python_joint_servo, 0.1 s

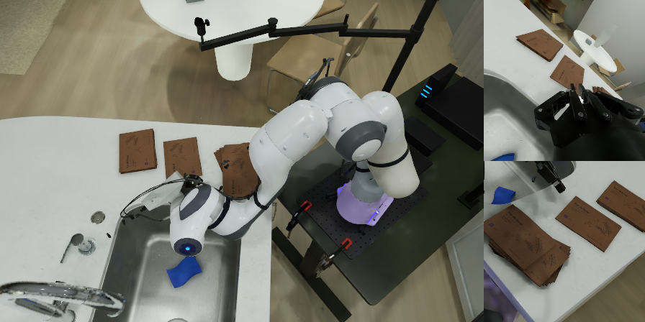R joints -22 24 6 -108 -65 102 -82, 496 -368 63, -37 -79 -50, -87 9 49, 16. Camera 681 196 1039, -33 -44 -84, -81 59 1
arm.servo_j([-0.386, 0.424, 0.111, -1.877, -1.131, 1.772, -1.438])
arm.gripper.move(0.016)

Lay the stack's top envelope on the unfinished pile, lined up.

arm.servo_j([-0.352, 0.433, 0.073, -1.860, -1.101, 1.768, -0.802])
